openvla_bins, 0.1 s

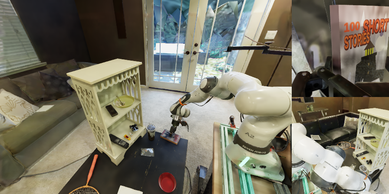R 256 389 1179, -29 96 2, -47 -12 -87, 85. Camera 967, -4 -85 -52

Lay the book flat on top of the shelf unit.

128 128 128 128 128 128 255
